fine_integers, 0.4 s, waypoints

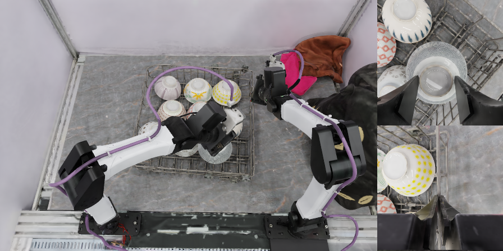R 466 -195 107, 76 11 -64, -7 -96 -26, 5. L 247 -45 159, 39 -55 -74, -83 -55 -4, 52. Camera -143 26 978, 48 2 -88, 2 -100 -2
46623,-19499,10653,-26534,2637,-12195,520,24703,-4513,15876,23428,-12823,9293,5203

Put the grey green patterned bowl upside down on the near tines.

46704,-19497,10657,-26566,2658,-12226,3214,24203,-4523,12376,23466,-12776,9273,1324
